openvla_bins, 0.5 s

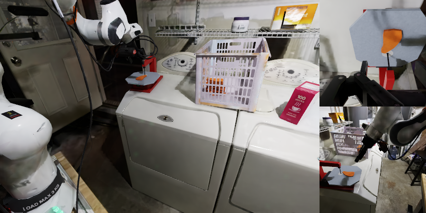R -130 -253 900, 21 46 86, -94 -14 30, 74. Camera 449, -4 -85 -52

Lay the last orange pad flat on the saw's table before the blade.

128 128 128 129 128 128 215
